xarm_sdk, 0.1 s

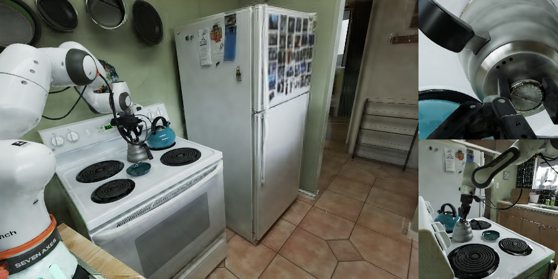R 643 396 122, 14 10 -98, -52 85 1, 34. Camera -77 -600 545, 78 51 -37, 52 -85 -8
arm.set_servo_cartesian([643.1, 396.3, 121.6, 179.3, 9.9, -148.6])
arm.set_gripper_position(325)

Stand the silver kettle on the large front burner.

arm.set_servo_cartesian([644.0, 396.1, 121.3, 179.7, 10.1, -148.5])
arm.set_gripper_position(3)
